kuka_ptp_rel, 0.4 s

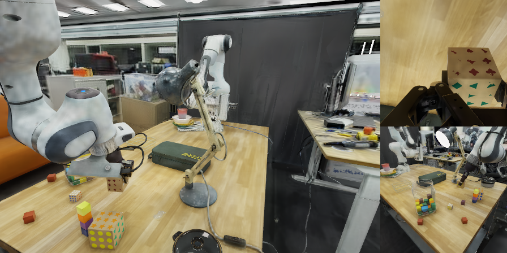R joints -37 30 29 -144 -14 188 -27, 529 2 114, 33 19 -92, -44 90 2, 54. Camera 155 -488 490, 83 46 -30, 49 -87 2

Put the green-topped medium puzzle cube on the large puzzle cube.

PTP_REL {A1 -12.04, A2 -2.98, A3 5.80, A4 -5.09, A5 -2.97, A6 0.30, A7 -1.10}
GRIP(13.4)
